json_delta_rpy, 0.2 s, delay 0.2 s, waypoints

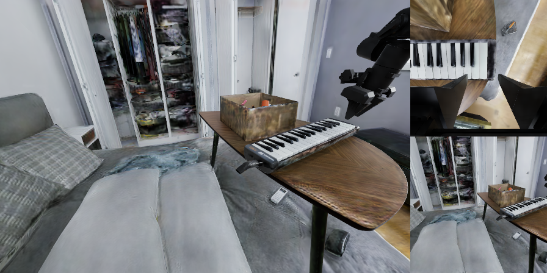R 492 -150 77, 25 8 -96, 20 -98 -3, 58. Camera 131 446 258, 87 -27 -41, -31 -95 -4

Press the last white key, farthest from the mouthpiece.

{"arm": {"position": {"x": -8.5, "y": 2.7, "z": 19.9}, "rotation": {"roll": -0.1, "pitch": 0.4, "yaw": 0.1}, "grip": 1.00}}
